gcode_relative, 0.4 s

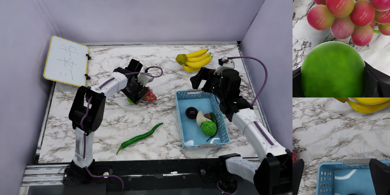R 368 -221 209, 90 20 -38, 7 -94 -34, 89. L 377 97 32, 20 -24 -95, -75 -66 1, 60. Camera -145 47 964, 49 -2 -87, -3 -100 0

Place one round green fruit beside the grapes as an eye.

T2 G91 G1 X-0.3 Y0.3 Z-3.3 A0.0 B0.0 C0.0 S18.6
